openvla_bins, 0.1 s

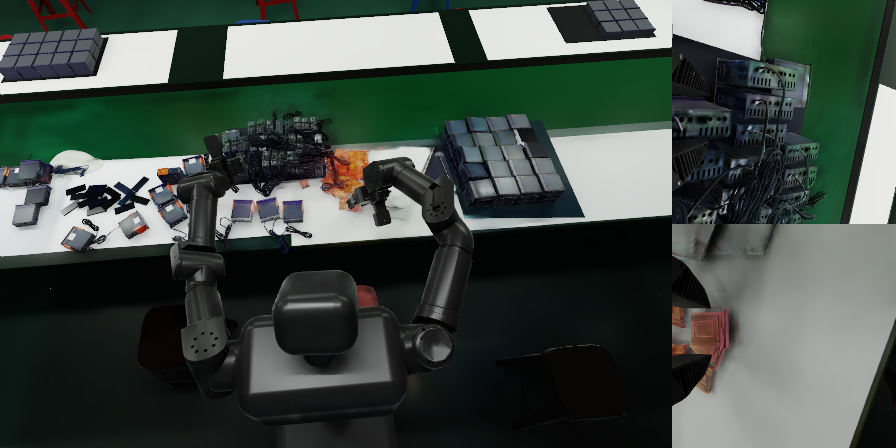R 76 -74 1416, -25 22 94, -92 24 -30, 38. L -371 -238 1437, 3 -37 93, 97 -21 -11, 39. Camera 1232, -2 -48 -88

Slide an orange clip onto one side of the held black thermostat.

128 128 128 128 128 128 104 128 129 129 129 130 127 105
